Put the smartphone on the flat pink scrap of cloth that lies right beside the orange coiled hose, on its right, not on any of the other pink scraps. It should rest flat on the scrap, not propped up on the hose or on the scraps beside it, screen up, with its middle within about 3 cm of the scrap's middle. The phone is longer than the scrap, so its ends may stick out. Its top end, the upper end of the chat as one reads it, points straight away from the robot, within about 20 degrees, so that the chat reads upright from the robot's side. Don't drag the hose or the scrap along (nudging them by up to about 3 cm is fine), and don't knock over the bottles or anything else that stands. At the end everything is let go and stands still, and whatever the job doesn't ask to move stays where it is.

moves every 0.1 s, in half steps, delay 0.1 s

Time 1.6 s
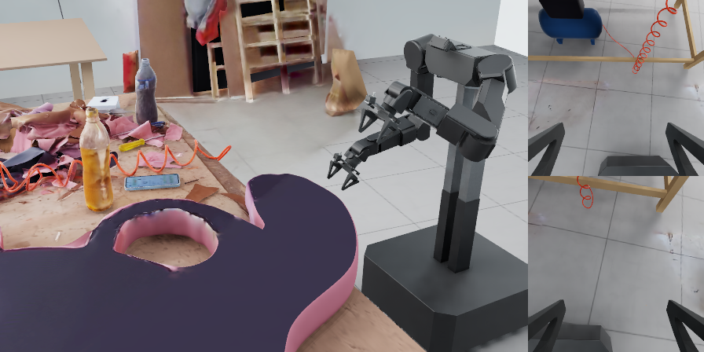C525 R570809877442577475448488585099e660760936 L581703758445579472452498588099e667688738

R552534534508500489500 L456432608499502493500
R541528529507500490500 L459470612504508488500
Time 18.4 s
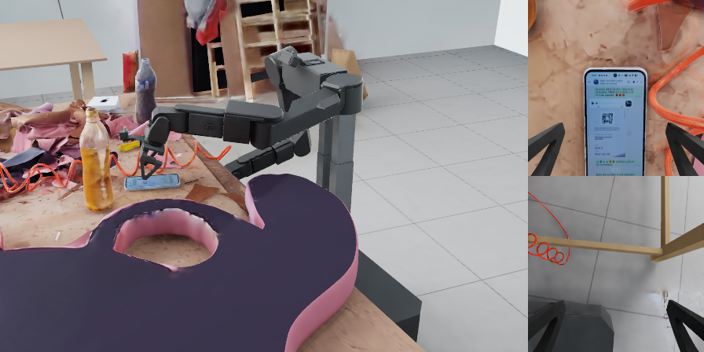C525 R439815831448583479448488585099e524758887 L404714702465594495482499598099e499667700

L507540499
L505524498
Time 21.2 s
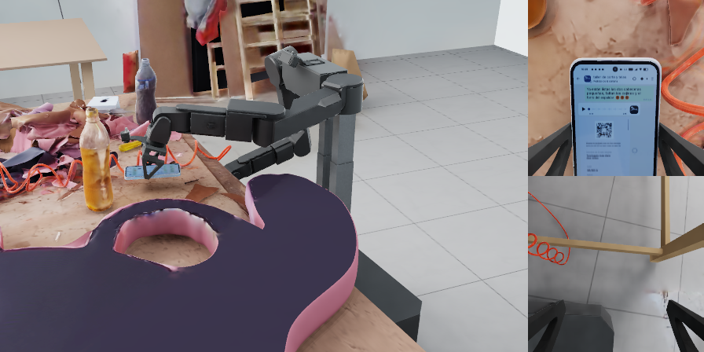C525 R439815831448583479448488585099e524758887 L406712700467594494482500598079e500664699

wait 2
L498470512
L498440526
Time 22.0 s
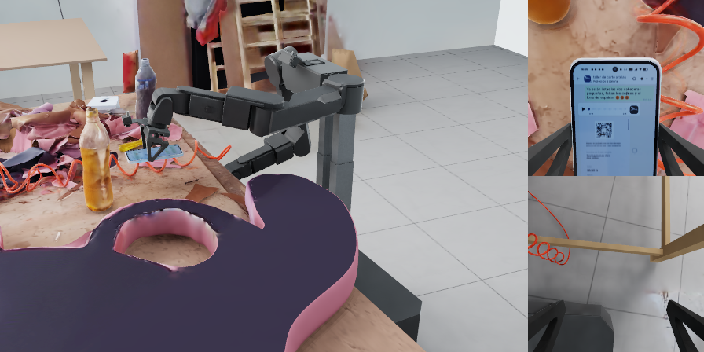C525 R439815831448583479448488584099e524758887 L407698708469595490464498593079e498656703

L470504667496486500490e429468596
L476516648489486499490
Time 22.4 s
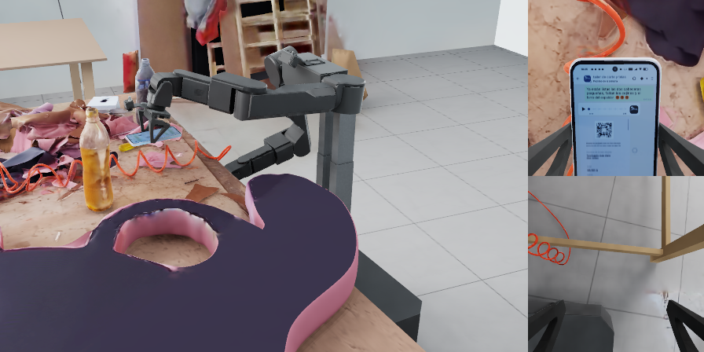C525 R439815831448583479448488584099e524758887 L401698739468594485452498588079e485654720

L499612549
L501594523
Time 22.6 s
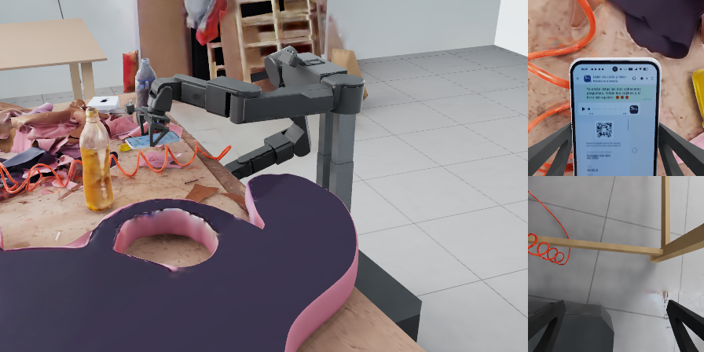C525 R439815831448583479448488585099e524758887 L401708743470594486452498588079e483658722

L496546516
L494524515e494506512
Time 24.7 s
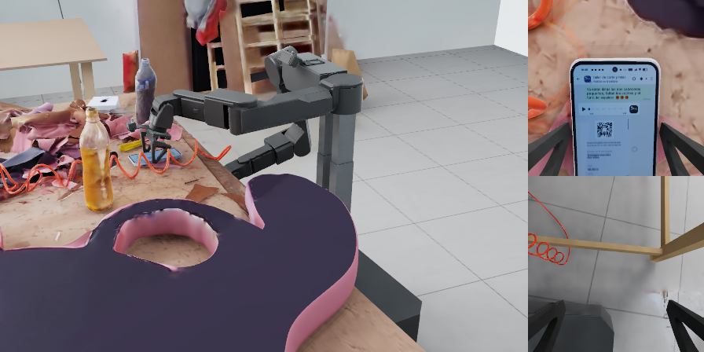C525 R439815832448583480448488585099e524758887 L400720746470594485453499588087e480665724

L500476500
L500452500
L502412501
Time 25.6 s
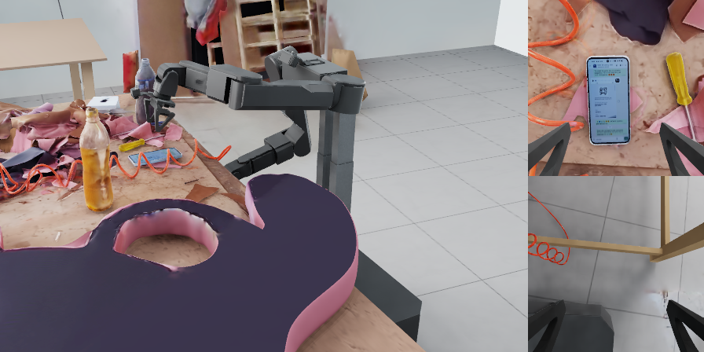C525 R439815832448583480448488585099e524758887 L404695752469594485455499589087e483647726

L503502477
L503496481
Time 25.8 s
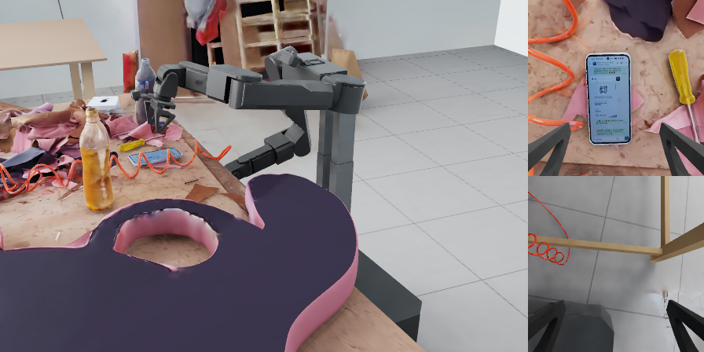C525 R439815832448583480448488585099e524758887 L405696752470594485455500589087e483647726

L503496481
L501496485
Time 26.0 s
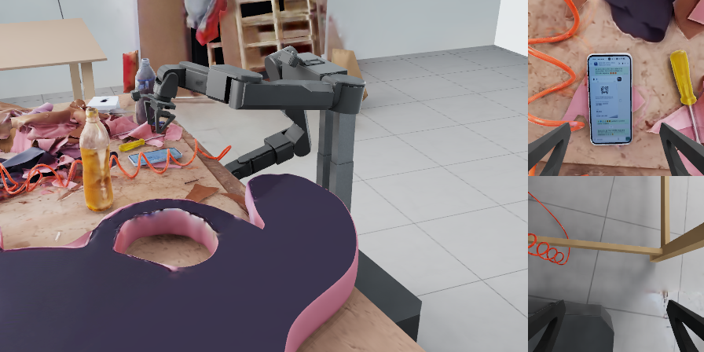C525 R439815832448583480448488585099e524758887 L405696750470594485454500589087e484647725

L502498492
hold
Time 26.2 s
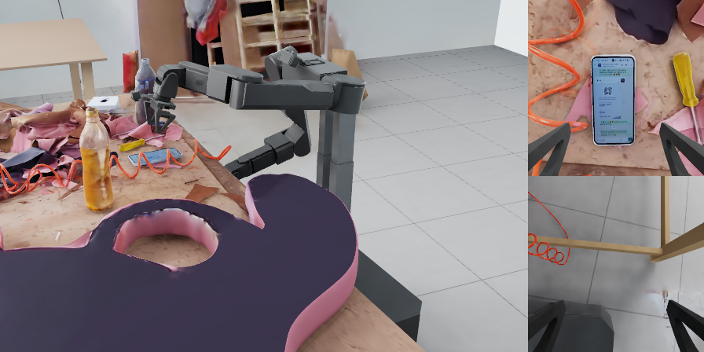C525 R439815832448583480448488585099e524758887 L405696749470594485453500588087e484646725

hold
hold
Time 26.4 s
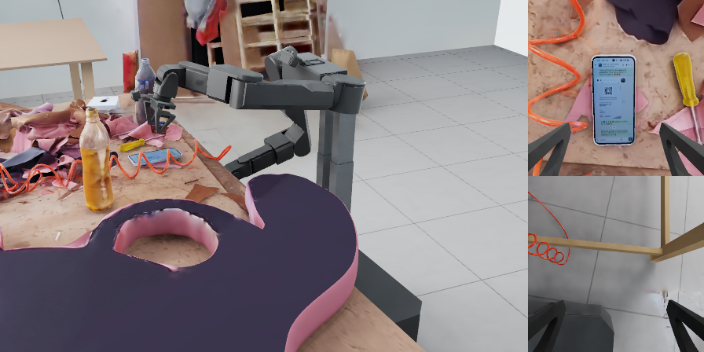C525 R439815832448583480448488585099e524758887 L405696749470594485453500588087e484646725

hold
hold
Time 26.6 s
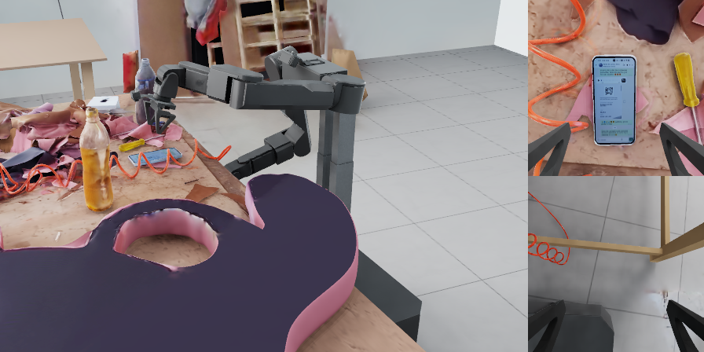C525 R439815832448583480448488585099e524758887 L405696749470594485453500588087e484646724

hold
hold
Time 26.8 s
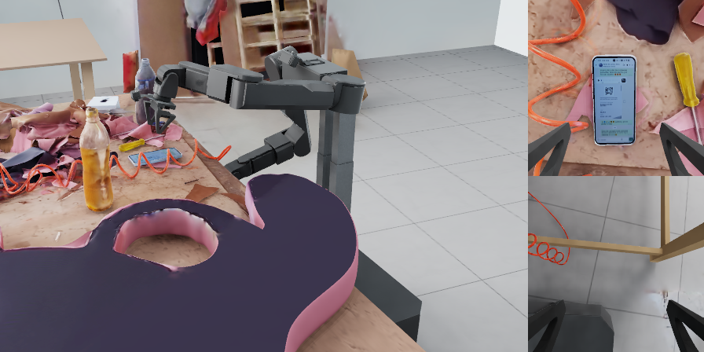C525 R439815832448583480448488585099e524758887 L405695749470594485453499588087e484646724

hold
hold
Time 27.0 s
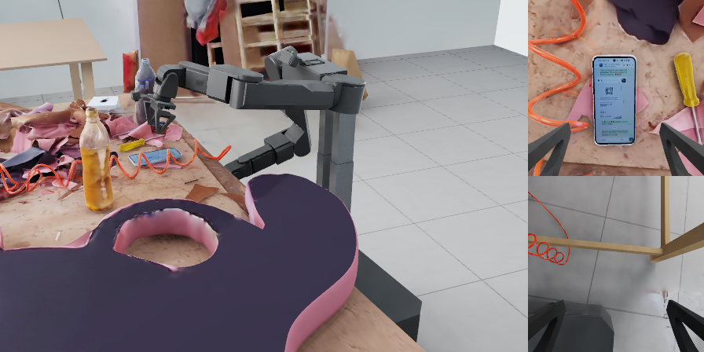C525 R439815832448583480448488585099e524758887 L405695749470594485453499588087e484646724

hold
hold
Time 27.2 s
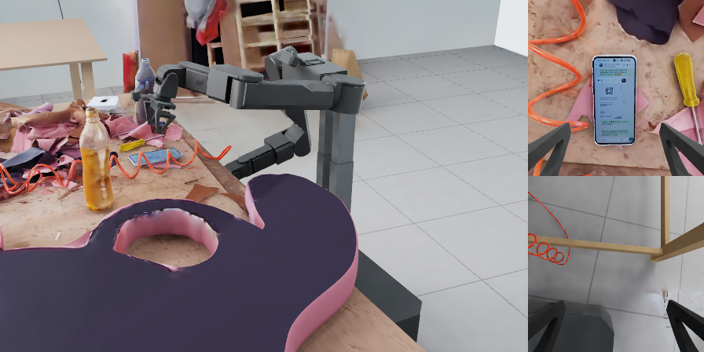C525 R439815832448583480448488585099e524758887 L405696749470594485453499588087e484646724

hold
hold
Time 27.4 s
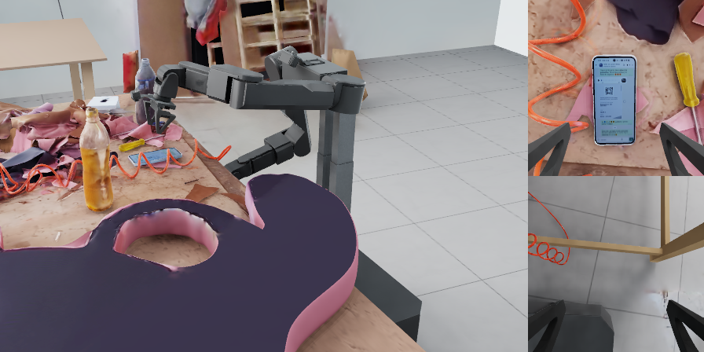C525 R439815832448583480448488585099e524758887 L405696749470594485453499588087e484646724

hold
hold
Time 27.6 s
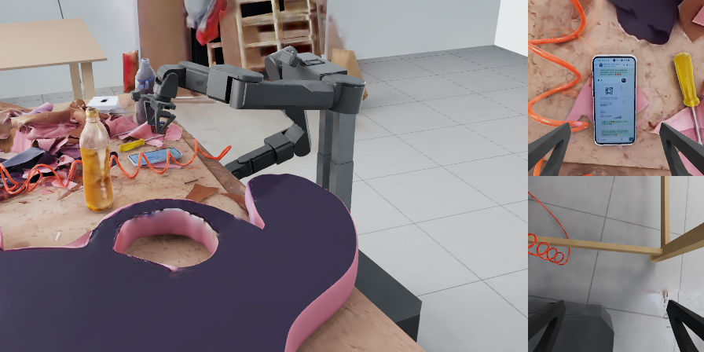C525 R439815832448583480448488585099e524758887 L405696749470594485453500588087e484646724

done
